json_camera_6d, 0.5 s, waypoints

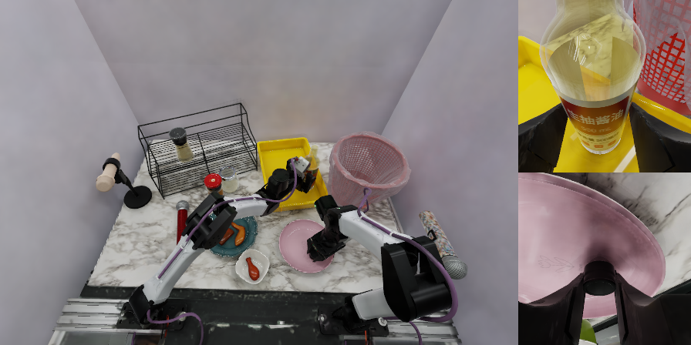R 194 288 823, -2 63 78, 50 68 -53, 31. L 197 3 954, 74 -52 43, 68 57 -47, 64. Camera 846, 0 -63 -78
{"right": {"position": [0.194, 0.288, 0.823], "rotation": [0.866, -0.378, 0.329, 0.500, 0.682, -0.534], "gripper": 0.031}, "left": {"position": [0.197, 0.003, 0.954], "rotation": [0.003, -0.635, -0.772, 0.677, 0.570, -0.466], "gripper": 0.064}}

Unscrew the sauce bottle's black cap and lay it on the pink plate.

{"right": {"position": [0.198, 0.292, 0.822], "rotation": [0.870, -0.377, 0.316, 0.492, 0.663, -0.565], "gripper": 0.000}, "left": {"position": [0.197, 0.003, 0.954], "rotation": [0.003, -0.635, -0.772, 0.677, 0.570, -0.466], "gripper": 0.023}}
